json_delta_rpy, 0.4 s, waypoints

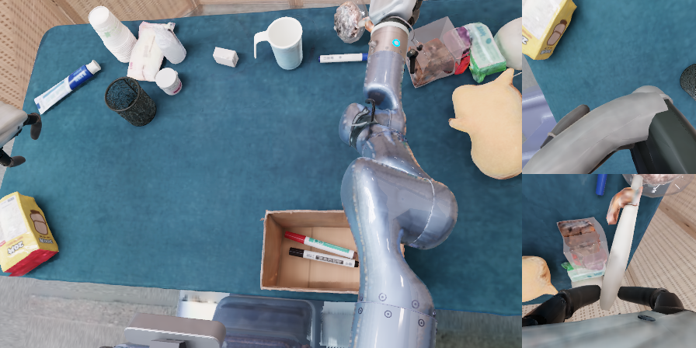R 684 -297 203, 33 -37 -87, 93 28 24, 17, tips -11 101 111, -31 118 141, -34 76 91, -46 75 79, -60 76 58. L 363 405 239, -9 3 -100, 97 -24 -10, 38, tips 3 93 118, 20 133 139, 25 79 87, 42 76 78, 55 79 64. Camera 161 -191 859, 27 21 -94, 11 -98 -18

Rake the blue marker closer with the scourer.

{"right": {"position": {"x": 0.6, "y": 0.5, "z": -31.5}, "rotation": {"roll": 0.0, "pitch": 0.0, "yaw": -0.1}, "grip": 0.00, "thumb": {"thumb_x": -0.2, "thumb_y": -0.3, "thumb_z": 0.5}}, "left": {"position": {"x": 0.3, "y": -0.3, "z": -0.1}, "grip": 0.43, "thumb": {"thumb_x": -0.1, "thumb_y": 0.4, "thumb_z": -0.6}, "index": {"index_x": 0.0, "index_y": -0.8, "index_z": -0.1}}}
